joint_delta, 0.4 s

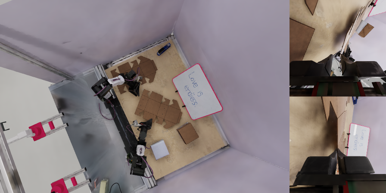R joints 54 92 13 57 4 -73, 248 -46 61, 60 70 -38, 44 11 89, 2. L joints 12 90 34 -19 53 -39, 247 204 60, 31 -75 -58, 54 -36 76, 31. Camera 236 43 1490, 4 8 -100, 89 -45 0

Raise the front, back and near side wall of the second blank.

R500500500500500500498 L499567535518558560501
